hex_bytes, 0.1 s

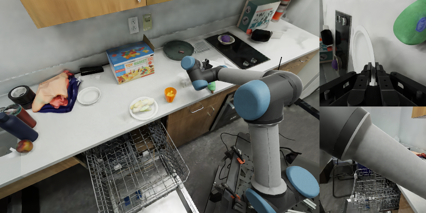R 321 726 861, 60 61 52, -43 79 -44, 7. Camera 810, 0 80 60, 100 0 0

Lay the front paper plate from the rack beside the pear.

7FC85A85F800800800FFC
